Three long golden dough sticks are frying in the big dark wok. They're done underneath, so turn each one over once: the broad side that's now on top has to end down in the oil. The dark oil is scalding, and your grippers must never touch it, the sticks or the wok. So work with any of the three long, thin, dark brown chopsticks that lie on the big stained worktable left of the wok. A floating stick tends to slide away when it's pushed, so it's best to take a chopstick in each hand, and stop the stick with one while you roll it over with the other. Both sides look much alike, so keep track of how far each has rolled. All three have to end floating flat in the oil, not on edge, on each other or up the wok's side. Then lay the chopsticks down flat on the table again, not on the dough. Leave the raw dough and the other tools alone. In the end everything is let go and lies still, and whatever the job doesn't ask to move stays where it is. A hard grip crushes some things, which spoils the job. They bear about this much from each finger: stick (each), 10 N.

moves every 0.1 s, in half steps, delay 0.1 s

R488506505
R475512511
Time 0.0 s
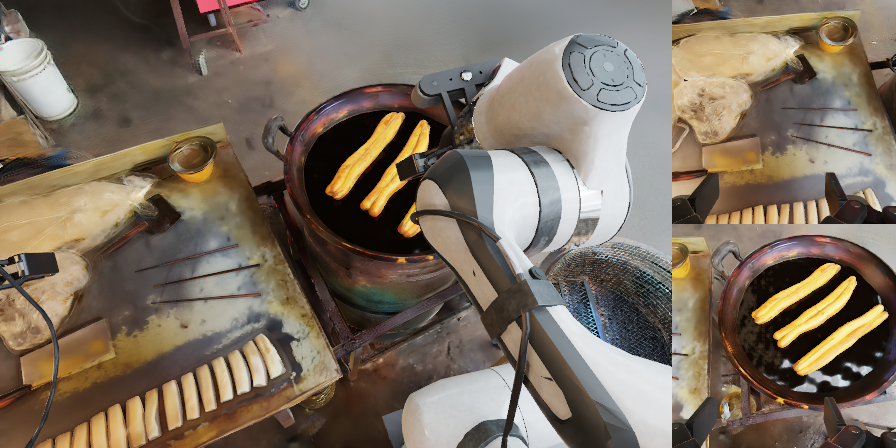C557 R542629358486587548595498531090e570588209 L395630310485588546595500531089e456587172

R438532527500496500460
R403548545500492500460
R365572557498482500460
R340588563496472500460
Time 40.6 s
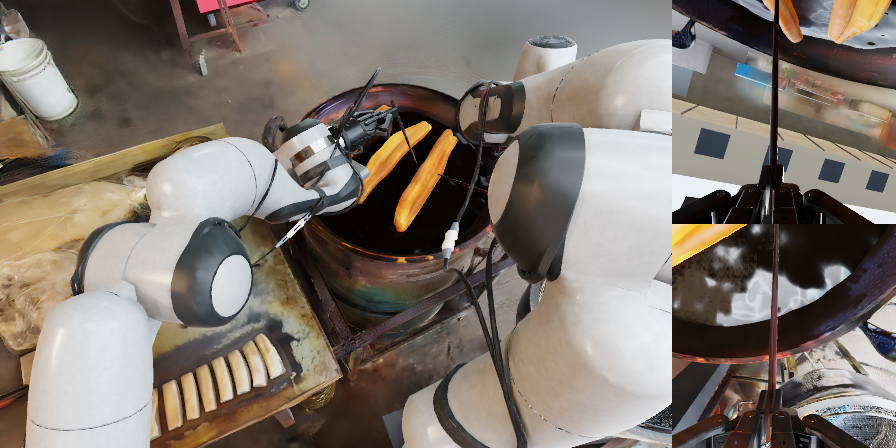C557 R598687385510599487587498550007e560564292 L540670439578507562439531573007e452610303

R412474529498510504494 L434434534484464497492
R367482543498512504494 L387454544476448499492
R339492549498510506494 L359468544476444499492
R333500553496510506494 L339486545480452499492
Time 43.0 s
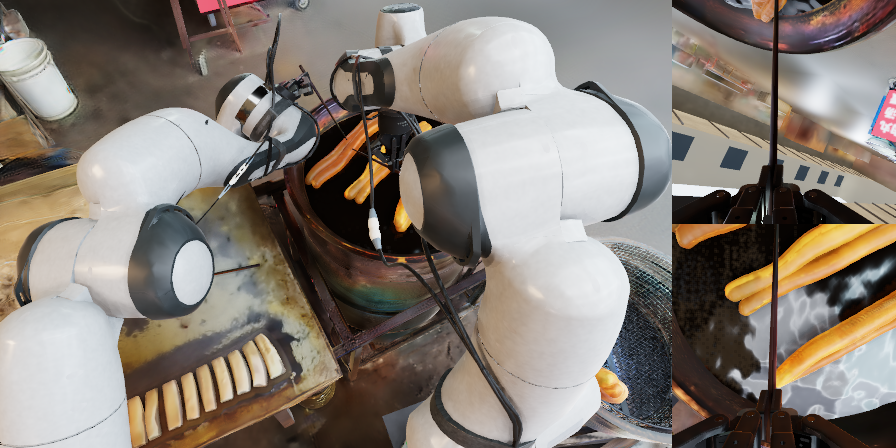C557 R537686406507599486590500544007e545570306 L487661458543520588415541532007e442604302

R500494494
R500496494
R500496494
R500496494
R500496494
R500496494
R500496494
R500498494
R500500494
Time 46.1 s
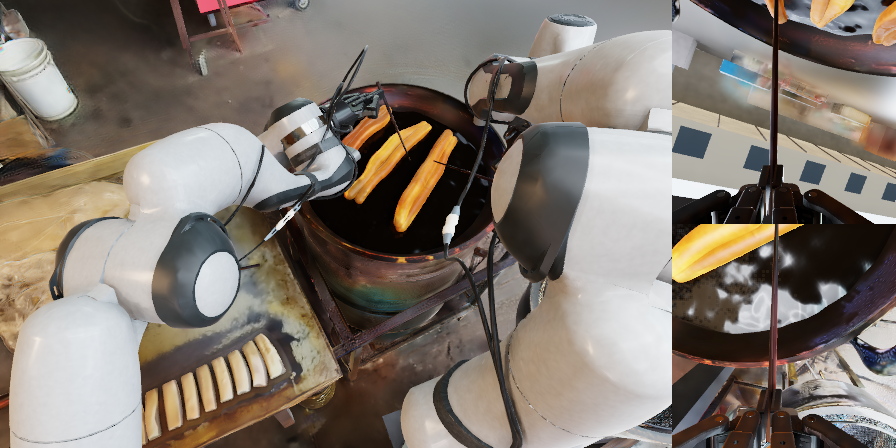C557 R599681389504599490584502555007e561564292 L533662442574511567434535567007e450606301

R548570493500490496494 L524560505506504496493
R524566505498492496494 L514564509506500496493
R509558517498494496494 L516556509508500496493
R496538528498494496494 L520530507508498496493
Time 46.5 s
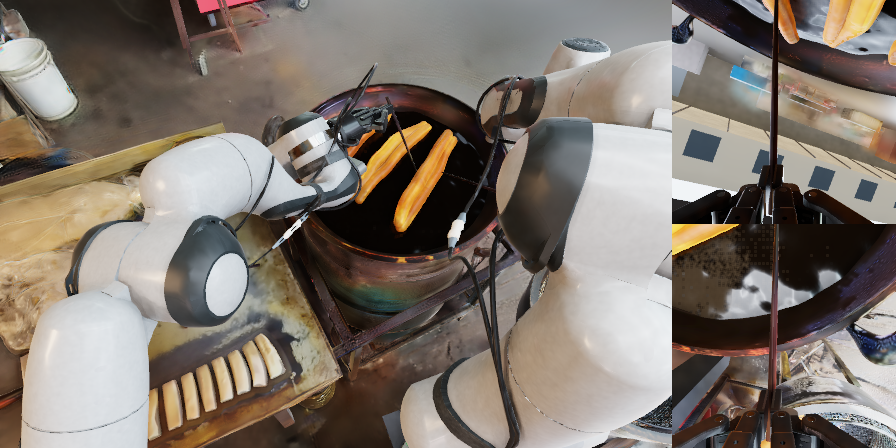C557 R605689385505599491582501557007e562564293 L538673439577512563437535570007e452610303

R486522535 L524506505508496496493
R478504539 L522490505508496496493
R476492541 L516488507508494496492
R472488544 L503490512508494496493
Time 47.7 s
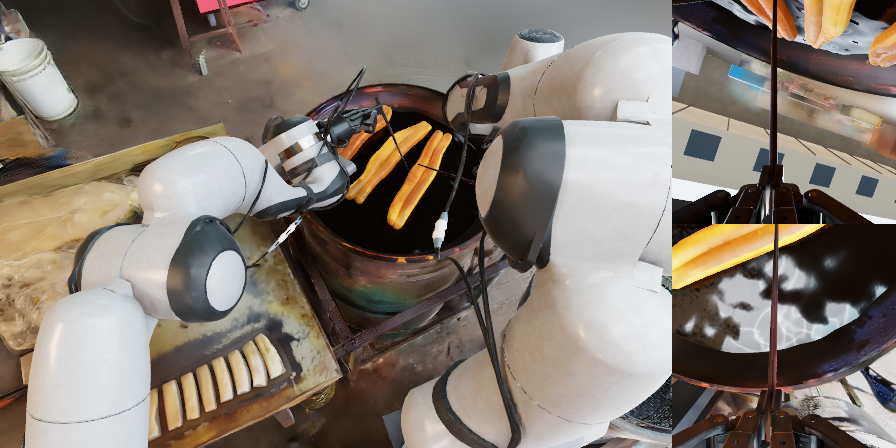C557 R591688393506600492581500559007e559565296 L531673444576510564437534570007e450613305

R416468531498518500494 L439414525490464497493
R364480539498520500494 L398436530484450497493
R333490543498518500494 L376454531484444499493
R327496545496514500494 L360476530486452501493
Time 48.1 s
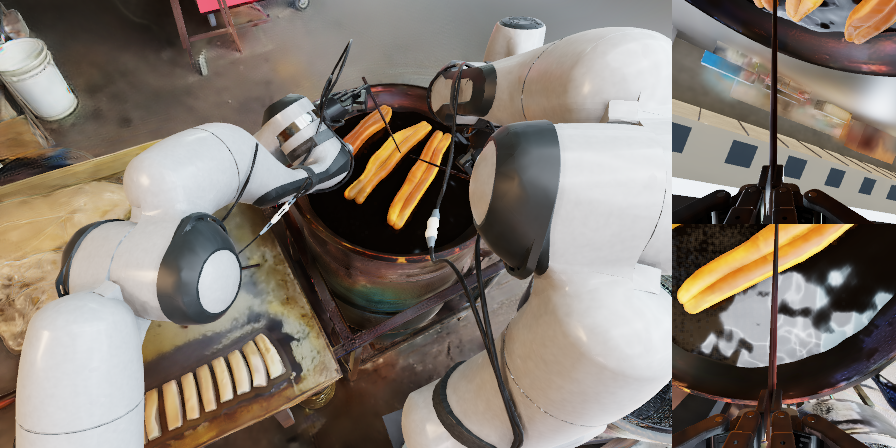C557 R579684397505600492585500552007e557565296 L522662450564513576426539556007e449608303

R333500545496512500494 L350492532488458503493
R341506547496510498494 L342502535492468502493
R345512554496508498494 L342504537496476502493
R379518549494504498494 L374502531498484500493
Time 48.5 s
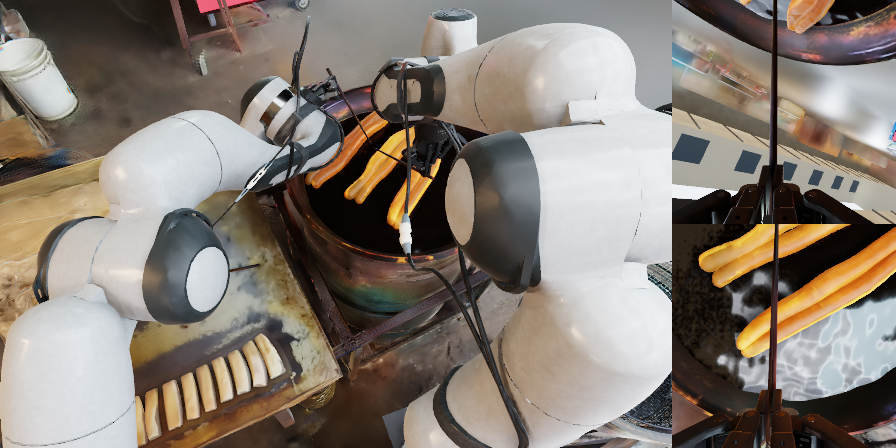C557 R551683400504600492588500547007e552565297 L500661455547519586417541537007e446605301

R409518545494502498494 L407500523498490500493
R456516538494502498494 L453500511
R484512531 L486500503
R499510526
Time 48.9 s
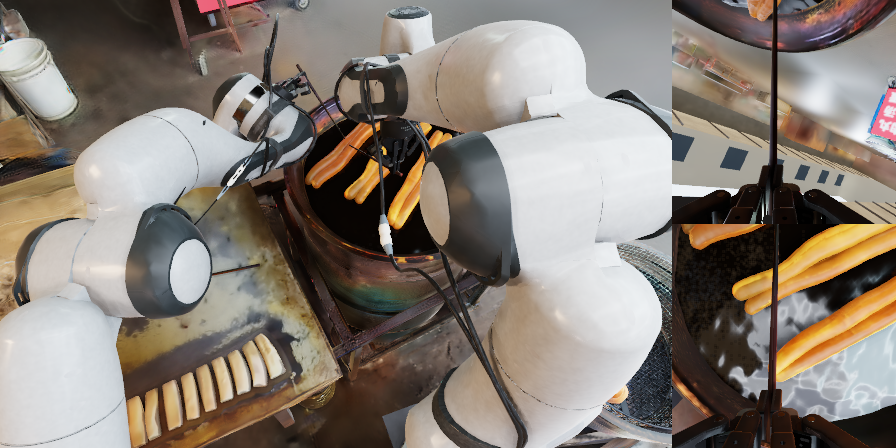C557 R537684404504600492589500546007e548567301 L485661459542520588414540532007e441605302

R501508522 L504500498
R501506520 L504500500
R501504518
R499502512
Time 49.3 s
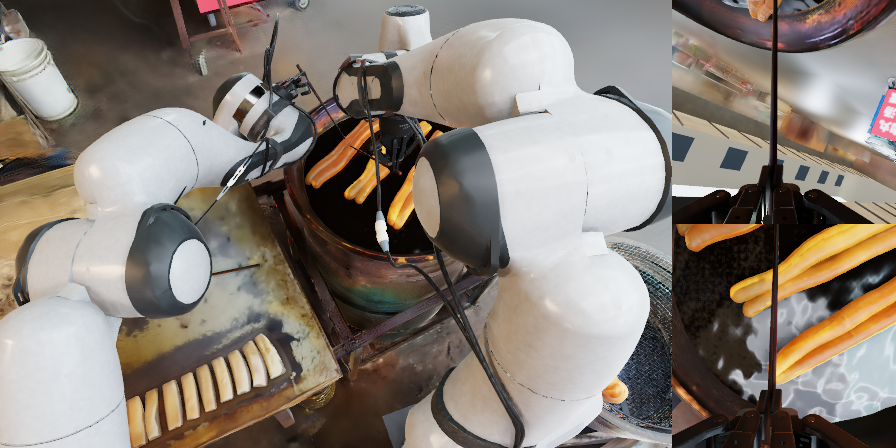C557 R537685405505599490589500545007e547568303 L485661459542520588414541532007e441605302

R498498506
R498496500 L496498502
R498496496 L494498504
R498498496 L496500504
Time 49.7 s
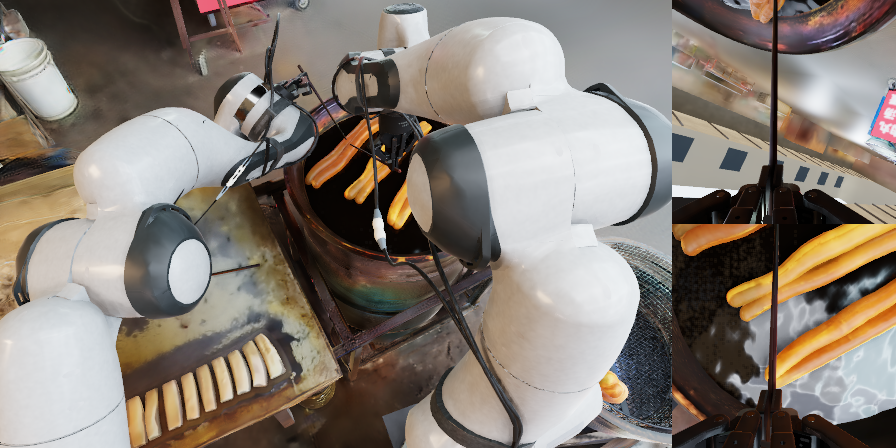C557 R537686407505599490589500545007e546570305 L486661458543520588415541532007e441605302

R500498494
R500498494
R500498494
R500498494
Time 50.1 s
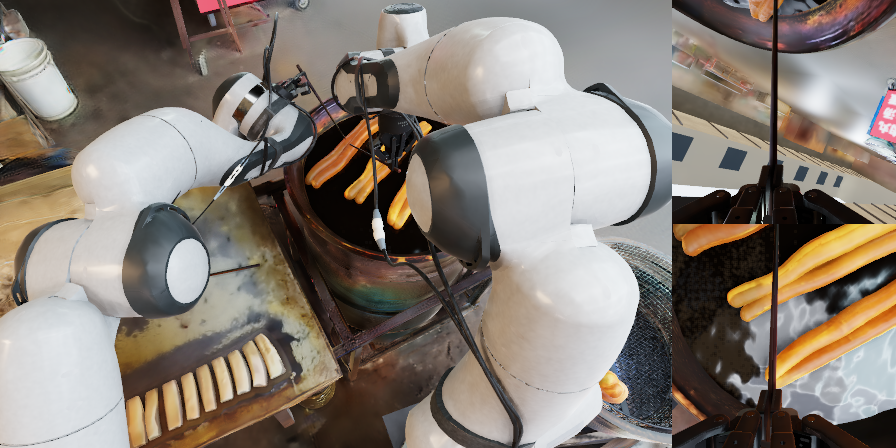C557 R537686407505599490589500545007e546569305 L485661459542520588415541532007e441605302

R500498494
R500498494
R500498494
R500498494
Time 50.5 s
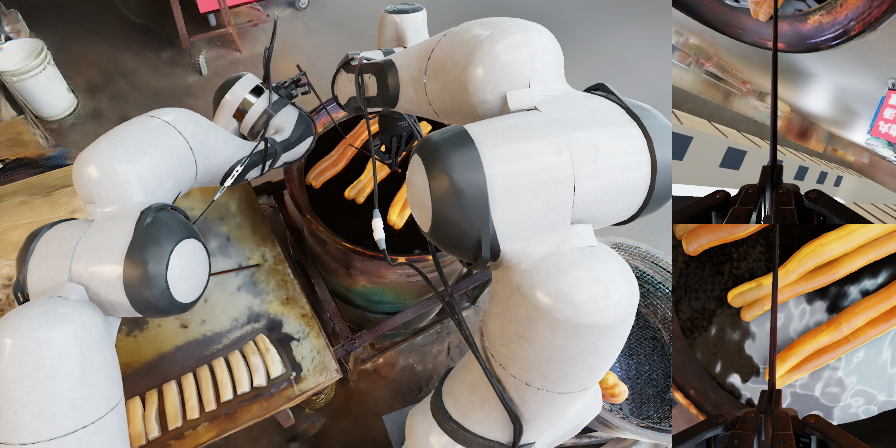C557 R537686407505599490589500545007e546569305 L485661459542520588415542531007e441605302

R500498494
R500498494 L490490491
R500498496 L481482483
L456456454
L434432422498502500493
L417412371492506502493
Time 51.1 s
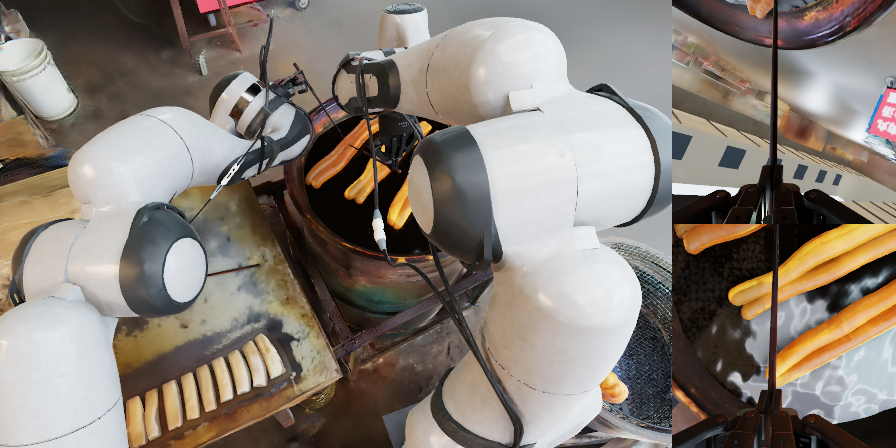C557 R537685406505599490589500545007e546569304 L482659459542520589414541531007e439602300

L411404329486512503493
L418414289478518507493
L427432262471522510493
L438462242469526524493
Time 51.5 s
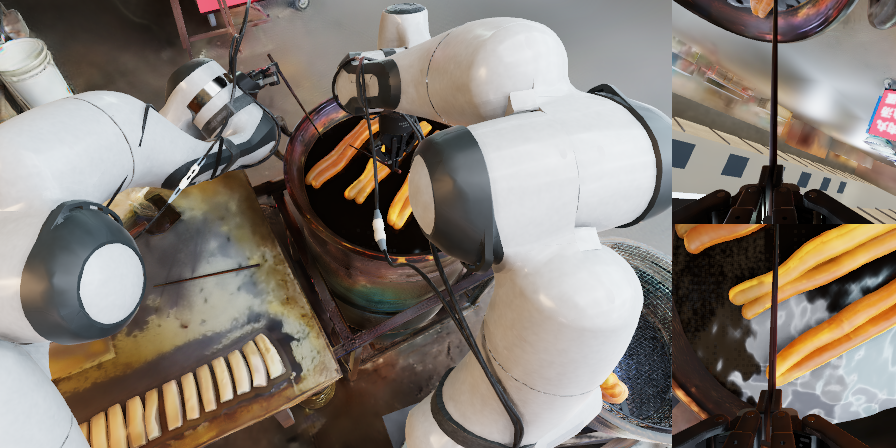C557 R537685406505599490589500545007e546569304 L470644444545525586414539533007e432585286

L445484233468530534493
L448510239469532550493
L450528247471534560493
L450544273472532569493
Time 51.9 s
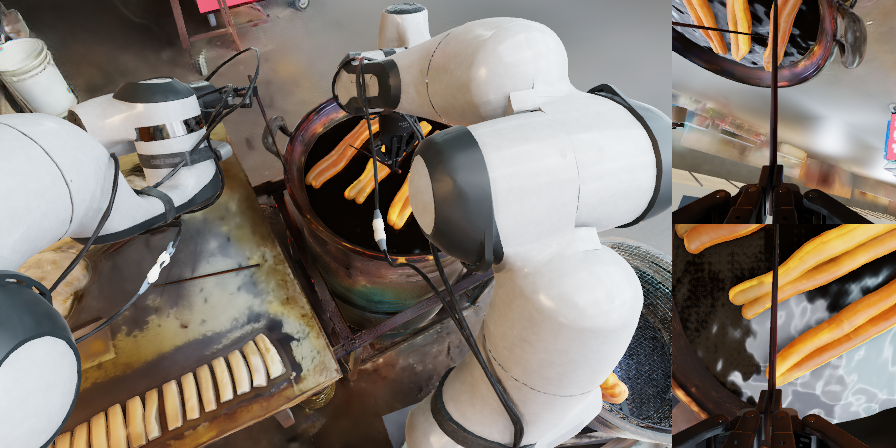C557 R537685406505599490589500545007e546569304 L463639414550546573414524544007e435567261

L453554297472530573493
L454564325472526575493
L455572343470524574493
L455584363468522574493
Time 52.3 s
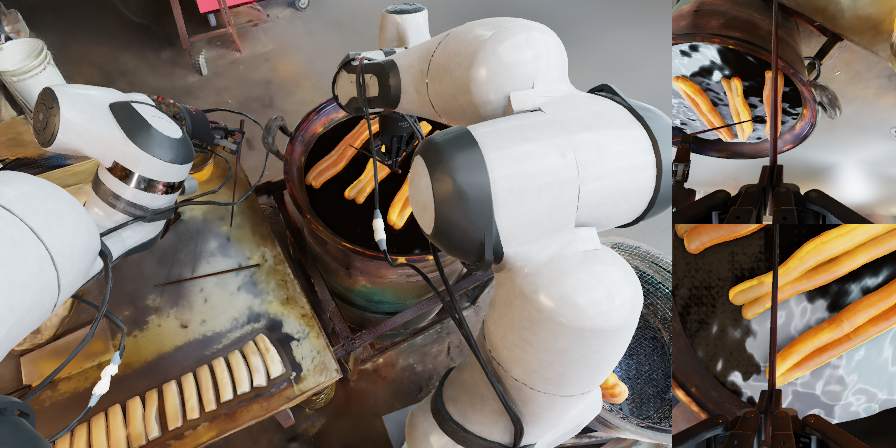C557 R537685406505599490589500545007e546569304 L458645390537572558420493560007e442561242

L453594377464520574493
L448610393460518572493
L441620405456518570493
L434638422448518567493
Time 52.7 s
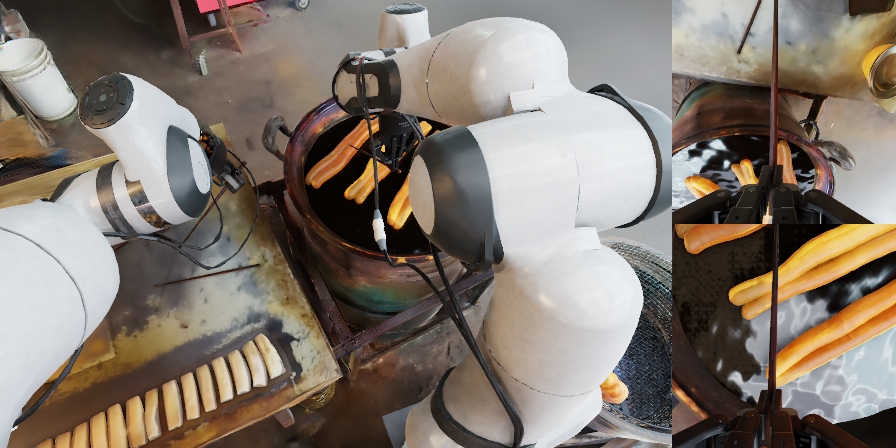C557 R537685406505599490589500545007e546569304 L455658377511590542438473574007e446561238

L433650440445518561493
L448618463458510540493
L452634491454510528493
L444660505446514527493
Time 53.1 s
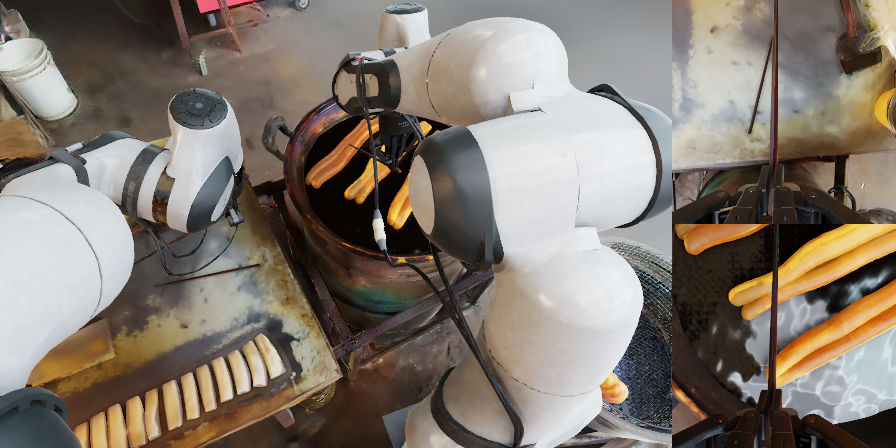C557 R537685406505599490589500545007e546569304 L448676369484596522458473587007e441563248

L439688523445512525493
L446712539447512517493
L449720547455506512493
L447712547463502510493
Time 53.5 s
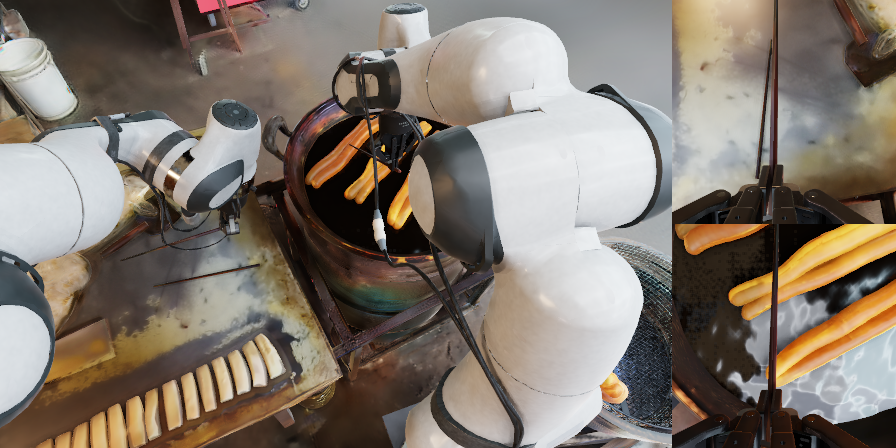C557 R537685406505599490589500545007e546569304 L441699373472596503471489595007e426574272

L448678543475496509493
L450642541485494509493
L452602533491494510493
L455576526493496510493
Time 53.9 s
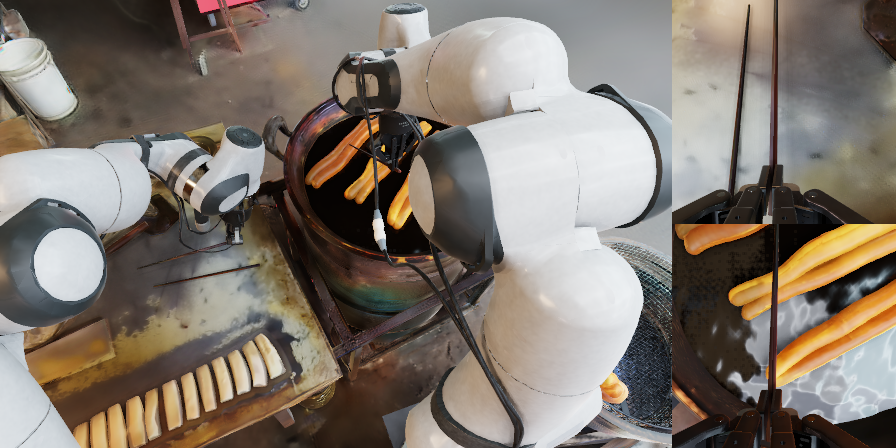C557 R537685406505599490589500545007e546569304 L436728382472596493473499596007e419595294

L463548514495496510493
L470534504496498508493
L476524495496498508493
L479522489496498508493
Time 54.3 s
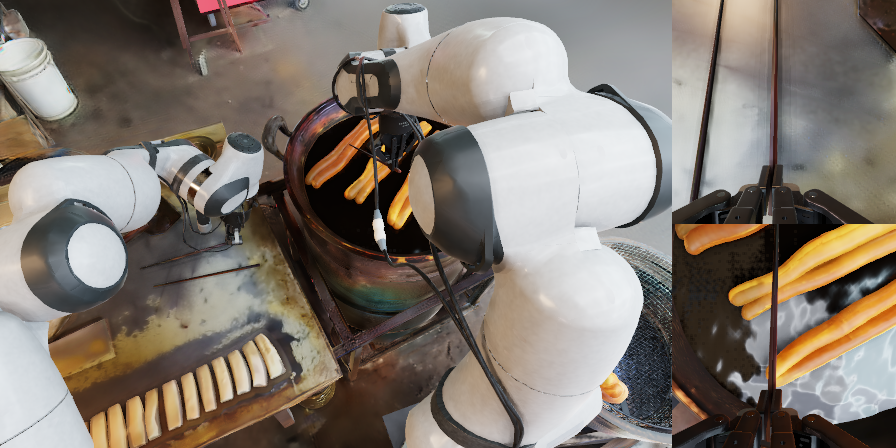C557 R537685406505599490589500545007e546569304 L434737386471595493472499596007e419603299

L479520485496498508493
L481520483496498508493
L481516483496498506493
L481512483496498506493
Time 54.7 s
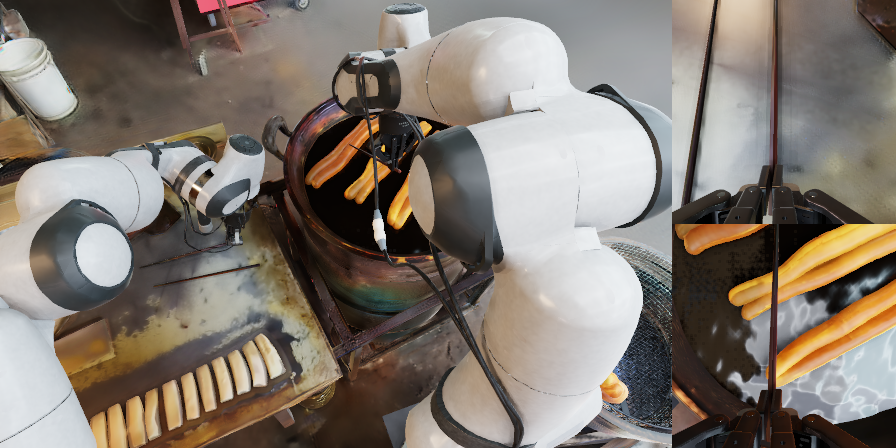C557 R537685406505599490589500545007e546569304 L433738387470595493472499596007e420605300

L481510483496498506521
L481510481496498506521
L481508481496498506521
L485506483496498506511
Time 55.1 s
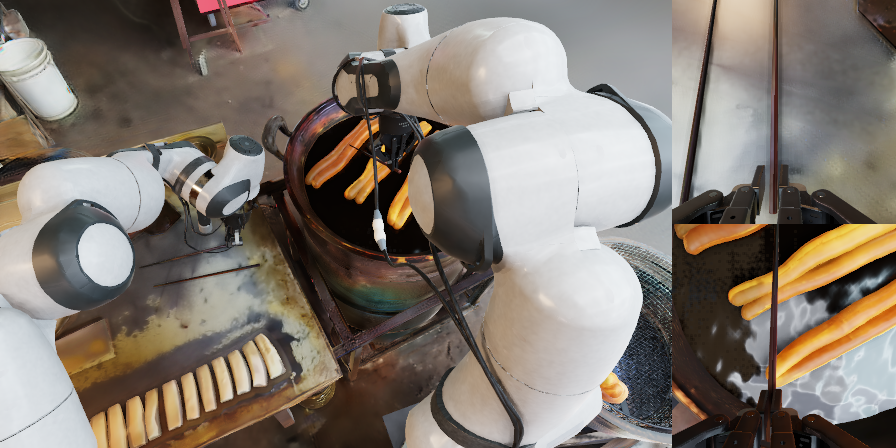C557 R537686407505599490589500545007e546569304 L432739387470595492472499596022e420605300

L491502485
L495498488
L499496490
L498496492
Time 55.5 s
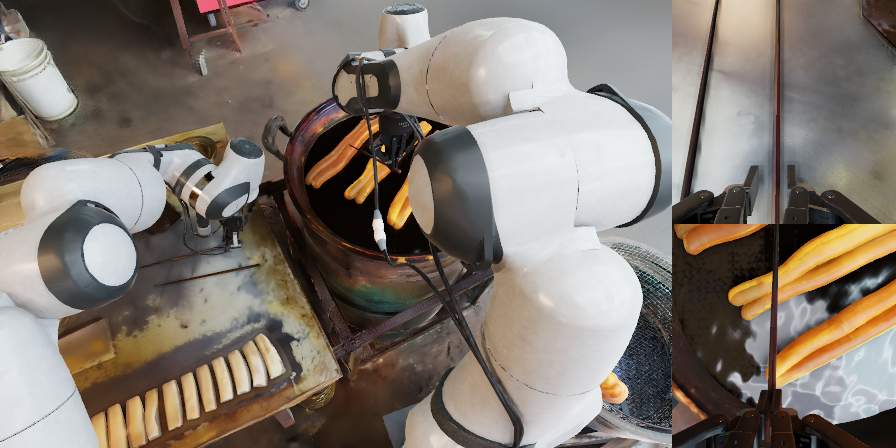C557 R537686407505599490589500545007e546569304 L431740386468594491472500596028e421605301

L498496494
L498496494
L500496496
L500496496
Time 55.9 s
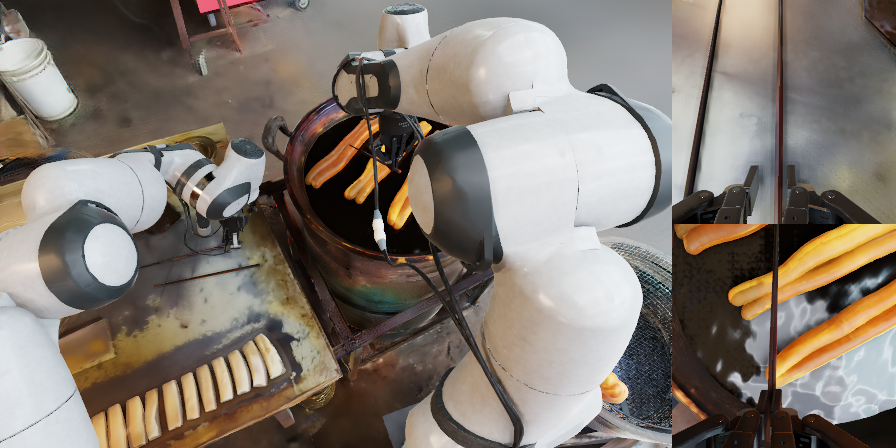C557 R537686407505599490589500545007e546569304 L431740385468594490472500596028e421605301

L500496496
R492488496 L500480496
R482476491 L500464496
R456452468500498500494 L497418490
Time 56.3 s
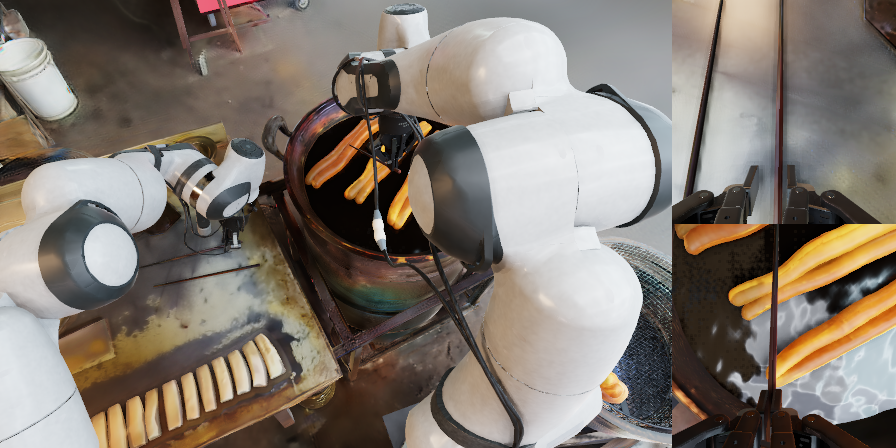C557 R536686406505599490589500546007e546569303 L431739385467594491471500596028e421604300

R429428446502496502494 L493378482
R397414410504484506494 L482336463498504496500
R379410377507472512494 L469308444498508496500
R370430351509456519494 L448302419496526496500
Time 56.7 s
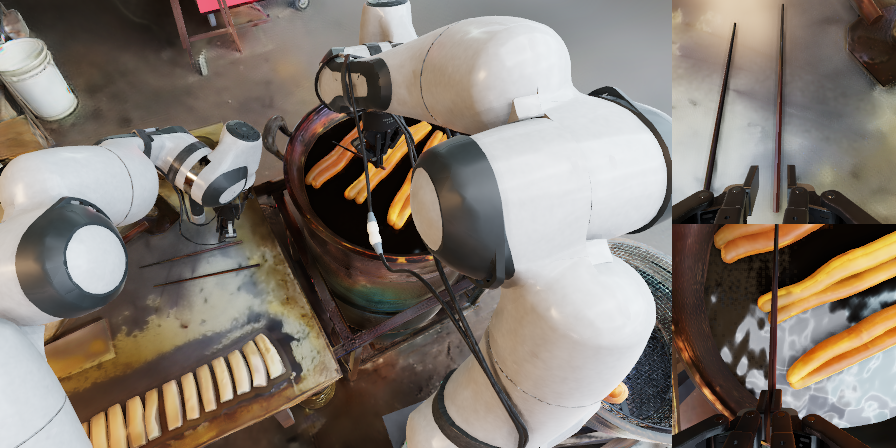C557 R524679403503600492586501551007e546567299 L430724385467594491470498595028e422595294

R371450335513444523494 L433308400496542496500
R371480335514434529494 L423324380496560498500
R375502339518430531494 L417340369498570498500
R376528345518428531494 L412354361500576498500
